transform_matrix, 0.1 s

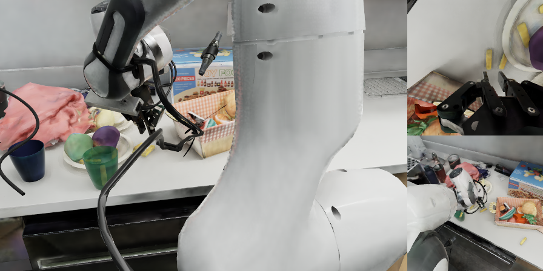R 596 177 267, 25 -16 -96, 53 85 0, 25. Camera -262 130 727, 86 -10 -49, -12 -99 0
matrix: -0.809 0.534 0.246 0.596 0.509 0.846 -0.160 0.177 -0.293 -0.004 -0.956 0.267; gripper: 0.025

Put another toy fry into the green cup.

matrix: -0.813 0.533 0.236 0.604 0.511 0.846 -0.151 0.172 -0.280 -0.003 -0.960 0.272
